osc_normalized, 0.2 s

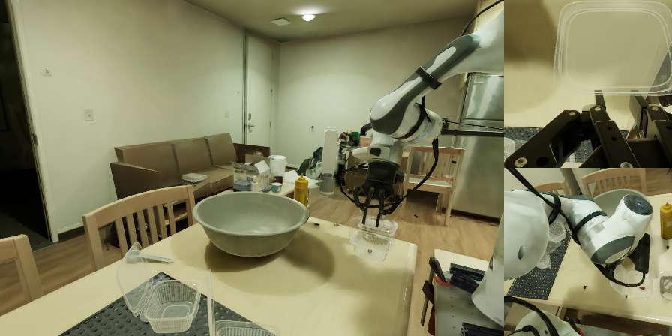R 314 8 159, 2 44 -90, -100 -2 -3, 30. Camera 229 747 463, 54 -81 -23, -83 -56 2

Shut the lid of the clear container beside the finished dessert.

[0.004, -0.153, -0.009, 0.002, 0.004, -0.004, 0.31]
